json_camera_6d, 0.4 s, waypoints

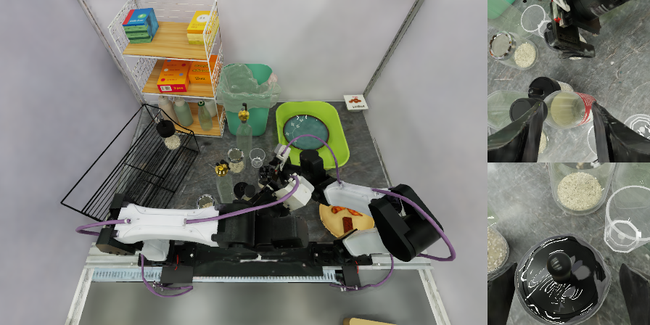R 85 35 852, -83 -20 52, 45 -78 43, 83. L 72 94 615, 35 -45 82, 77 64 2, 39. Camera 859, -2 -50 -86
{"right": {"position": [0.085, 0.035, 0.852], "rotation": [-0.317, -0.596, -0.737, 0.454, -0.778, 0.434], "gripper": 0.083}, "left": {"position": [0.072, 0.094, 0.615], "rotation": [0.537, -0.621, -0.571, 0.766, 0.642, 0.021], "gripper": 0.039}}

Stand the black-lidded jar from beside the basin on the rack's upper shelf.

{"right": {"position": [0.125, 0.024, 0.804], "rotation": [-0.324, -0.549, -0.771, 0.394, -0.819, 0.417], "gripper": 0.083}, "left": {"position": [0.072, 0.094, 0.615], "rotation": [0.538, -0.621, -0.571, 0.766, 0.643, 0.022], "gripper": 0.040}}
